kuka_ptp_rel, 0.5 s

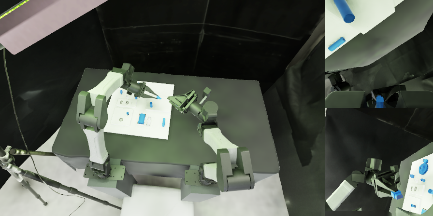R joints 8 72 26 51 -43 74, 296 -58 230, 62 78 7, 31 -16 -94, 60. L joints -11 113 91 -57 60 -68, 342 15 189, -7 -87 -49, 80 -34 49, 10. Camera -170 -43 932, 52 3 -86, 6 -100 1

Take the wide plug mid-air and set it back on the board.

R: PTP_REL {A1 1.24, A2 1.53, A3 -0.84, A4 4.65, A5 1.91, A6 2.20}
R: GRIP(59.5)
L: PTP_REL {A1 -0.66, A2 -1.22, A3 -2.27, A4 2.51, A5 4.26, A6 -6.73}
L: GRIP(0.0)
